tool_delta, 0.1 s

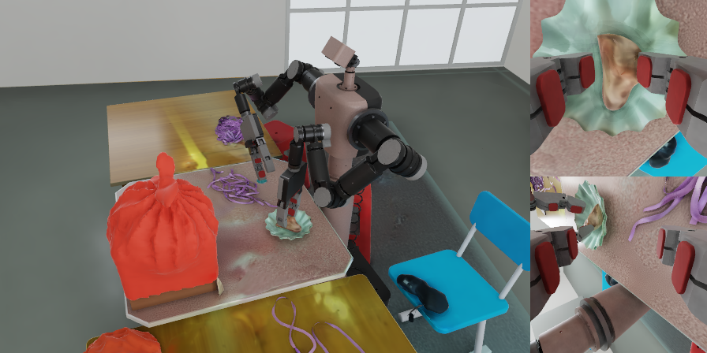R 5 1139 1682, 32 67 -67, -28 74 61, 106. L 89 1218 1468, -7 100 7, 57 -2 82, 50. Camera 1264, 0 56 83, 100 0 0

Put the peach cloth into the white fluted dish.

R502502499500500500500 L502500490500501500540
